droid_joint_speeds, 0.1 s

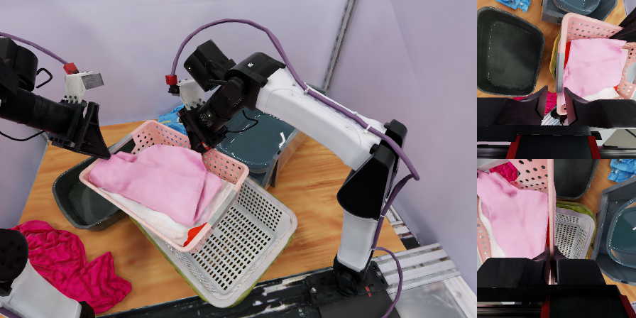R joints 41 104 114 -64 -16 7, 287 10 271, 24 58 -78, 67 -68 -30, 5. L joints -3 99 119 -91 34 28, 309 209 303, 24 -57 -79, -64 -70 31, 38. Camera -121 -3 717, 63 -14 -76, -21 -98 0

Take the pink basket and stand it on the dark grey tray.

[0.00, 0.00, 0.00, -0.04, 0.01, 0.00, 1.00, -0.09, -0.26, -0.71, 0.44, -0.03, -0.06, 0.56]
